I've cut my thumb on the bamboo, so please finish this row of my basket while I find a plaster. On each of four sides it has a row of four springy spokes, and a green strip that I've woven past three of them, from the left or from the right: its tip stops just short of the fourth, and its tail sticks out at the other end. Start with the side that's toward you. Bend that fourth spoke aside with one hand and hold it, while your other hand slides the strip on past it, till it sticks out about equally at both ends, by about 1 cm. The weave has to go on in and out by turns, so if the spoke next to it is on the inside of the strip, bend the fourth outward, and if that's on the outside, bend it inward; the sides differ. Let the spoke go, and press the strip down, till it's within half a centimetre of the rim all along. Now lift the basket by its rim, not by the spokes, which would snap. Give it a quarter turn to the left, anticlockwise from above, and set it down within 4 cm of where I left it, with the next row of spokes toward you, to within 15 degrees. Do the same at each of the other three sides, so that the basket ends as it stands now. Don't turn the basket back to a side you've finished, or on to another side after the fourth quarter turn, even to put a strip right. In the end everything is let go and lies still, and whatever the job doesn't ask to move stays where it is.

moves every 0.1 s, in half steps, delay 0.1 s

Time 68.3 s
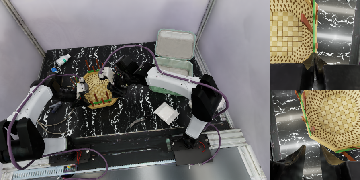C557 R472672355426567498503506600029 L435683343575563519524500403002

R590500491506494517500 L500534500
R574500487506490519500 L500528500
R542498489506490515500 L500522502
R519498492504490513500 L500518502
R501496494505490509500 L500516502
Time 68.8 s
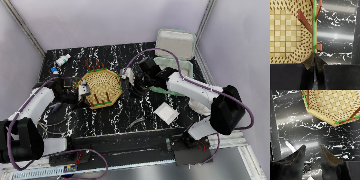C557 R488673355422562500505505600029 L436685342575564519524500403002

R495496493503492506500 L500516500
R497498494503494506500 L498514500
R497498494501494504500 L498514500
R497498494501496504500 L496514499
R497498496501496504500 L496514499
